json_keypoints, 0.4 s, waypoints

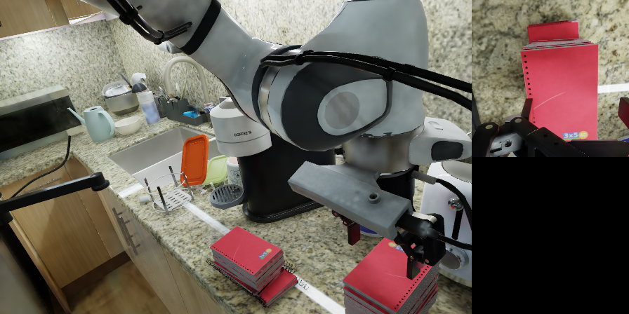R 623 -149 133, 1 0 -100, 7 100 1, 88. Camera 302 -333 498, 48 76 -43, 77 -60 -20
{"arm": {"points": [621.8, -149.8, 252.7, 619.5, -203.2, 132.5, 627.1, -95.4, 133.0]}}

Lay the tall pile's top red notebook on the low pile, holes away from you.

{"arm": {"points": [630.0, -160.1, 249.1, 631.8, -213.9, 128.9, 628.2, -105.5, 129.3]}}
